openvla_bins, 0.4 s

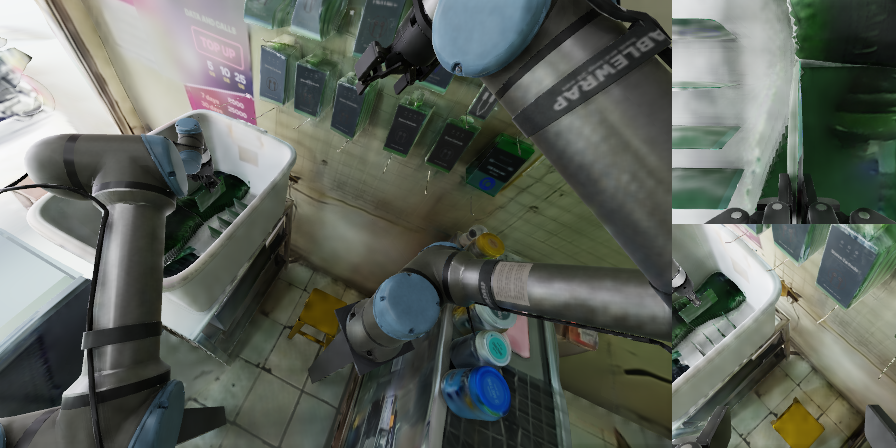R 85 -272 503, -36 13 92, 90 -21 38, 88. L -552 -153 1081, -18 58 79, -90 -42 10, 9. Camera 663, 19 -58 -80

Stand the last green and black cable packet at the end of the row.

128 128 128 128 128 128 255 133 119 116 128 128 128 0
